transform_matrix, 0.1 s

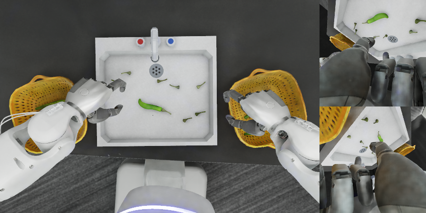R 419 -194 160, -3 38 -92, -100 -8 0, 36, tips -48 -71 198, -45 -114 196, -24 -75 101, -4 -76 95, 16 -83 86. L 444 118 156, -3 -37 -93, 100 -9 0, 36, tips -47 71 200, -45 114 199, -21 73 101, -1 75 98, 17 80 87. Camera 435 -1 856, -2 1 -100, 1 -100 -1
right matrix: 0.078 -0.996 -0.033 0.419 -0.921 -0.085 0.380 -0.194 -0.382 0.001 -0.924 0.160; gripper: 0.036; thumb: -0.048 -0.071 0.198; index: -0.045 -0.114 0.196; middle: -0.024 -0.075 0.101; ring: -0.004 -0.076 0.095; little: 0.016 -0.083 0.086
left matrix: 0.086 0.996 -0.032 0.444 0.924 -0.092 -0.372 0.118 -0.374 0.002 -0.928 0.156; gripper: 0.036; thumb: -0.047 0.071 0.200; index: -0.045 0.114 0.199; middle: -0.021 0.073 0.101; ring: -0.001 0.075 0.098; little: 0.017 0.080 0.087

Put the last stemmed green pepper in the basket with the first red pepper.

right matrix: 0.077 -0.996 -0.033 0.419 -0.921 -0.084 0.381 -0.194 -0.382 0.001 -0.924 0.160; gripper: 0.038; thumb: -0.048 -0.072 0.198
left matrix: 0.093 0.995 -0.037 0.444 0.930 -0.100 -0.355 0.115 -0.357 -0.001 -0.934 0.149; gripper: 0.038
